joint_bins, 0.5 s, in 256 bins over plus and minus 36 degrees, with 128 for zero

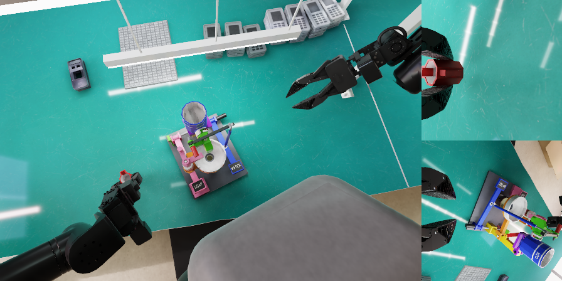R joints -66 -69 79 -80 -30 -39 71, 414 -246 221, -8 73 -68, 83 43 37, 32. L joints -54 81 -108 -133 -78 15 -59, 319 306 43, 48 13 -87, -30 95 -2, 38. Camera 168 51 861, 27 -6 -96, -21 -98 0

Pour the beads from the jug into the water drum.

128 128 128 128 128 128 128 88 130 128 129 128 127 128 128 0
